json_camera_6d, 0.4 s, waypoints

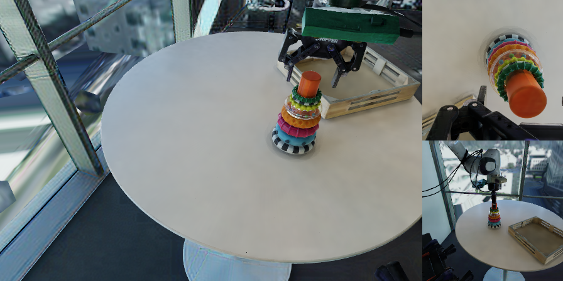R 207 -121 599, -2 68 73, -98 -16 12, 88. Camera 524, 0 -70 -72
{"arm": {"position": [0.207, -0.121, 0.599], "rotation": [-0.197, 0.712, -0.674, -0.980, -0.158, 0.119], "gripper": 0.088}}

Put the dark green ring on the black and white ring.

{"arm": {"position": [0.207, -0.165, 0.552], "rotation": [-0.196, 0.707, -0.680, -0.981, -0.152, 0.124], "gripper": 0.088}}
